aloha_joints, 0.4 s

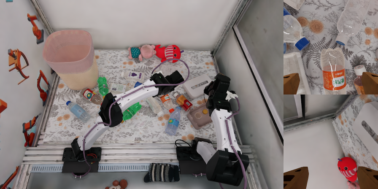R joints -12 56 41 -13 12 107, 325 -407 233, 81 -38 -45, -31 37 -88, 58. L joints -60 138 136 -67 -27 -75, 338 -129 141, 54 -6 -84, 29 -93 25, 74. Camera -167 4 958, 49 -2 -87, -1 -100 2
[-1.055, 2.412, 2.382, -1.168, -0.473, -1.309, 0.80, -0.203, 0.971, 0.721, -0.219, 0.205, 1.875, 0.62]

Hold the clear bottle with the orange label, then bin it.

[-1.128, 2.511, 2.397, -1.063, -0.475, -1.479, 0.81, -0.207, 0.970, 0.720, -0.213, 0.197, 1.869, 0.64]
